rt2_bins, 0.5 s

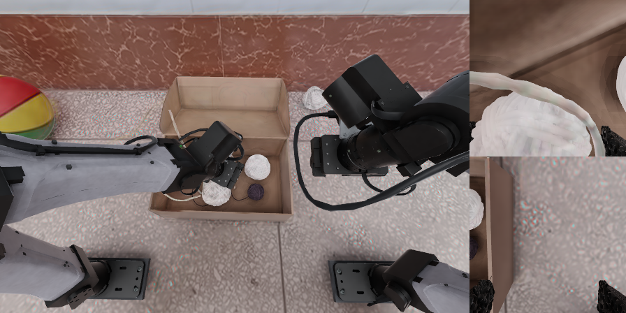R 220 -185 190, 25 0 -97, 0 -100 0, 71. L 274 42 41, 40 -23 -89, -48 -88 1, 77. Camera 50 5 588, 42 1 -91, 1 -100 -1

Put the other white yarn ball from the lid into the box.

0 128 128 128 128 128 128 64 128 128 128 128 128 128 44
